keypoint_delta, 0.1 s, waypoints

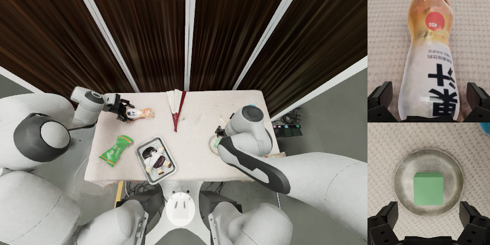R 232 729 199, 1 100 0, 82 -1 -58, 70. L -337 827 408, 64 76 3, 5 0 -100, 85. Camera 861, 1 92 38, 100 -1 0

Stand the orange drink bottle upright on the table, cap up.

R501500500495500503503500498 L500500499499501542501499462
